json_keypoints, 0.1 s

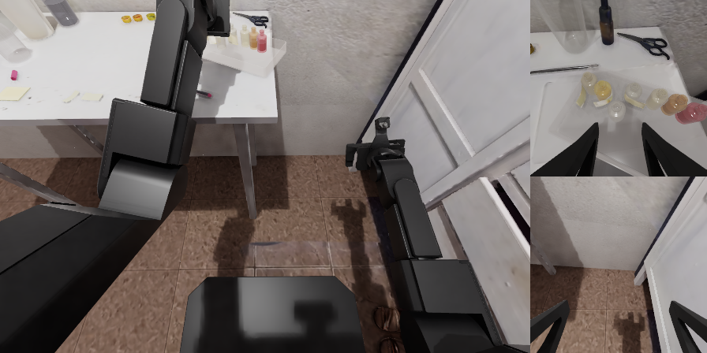R 614 -281 -178, 85 -10 -51, -2 -99 16, 99. L 769 133 72, 78 -7 -63, -9 -100 1, 43. Base. Camera 217 22 321, 51 0 -86, -1 -100 0
{"right": {"points": [512.0, -269.1, -116.9, 615.4, -221.7, -187.8, 613.4, -339.6, -168.9]}, "left": {"points": [675.7, 141.9, 147.7, 766.0, 101.4, 72.8, 771.4, 164.6, 72.0]}, "base": [0.0, 0.0, 0.000]}

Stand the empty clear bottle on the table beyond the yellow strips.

{"right": {"points": [512.0, -269.0, -116.9, 615.3, -221.7, -187.9, 613.2, -339.6, -169.1]}, "left": {"points": [682.7, 143.2, 147.2, 769.3, 100.8, 68.9, 776.1, 164.4, 68.1]}, "base": [-0.2, 0.1, 0.000]}
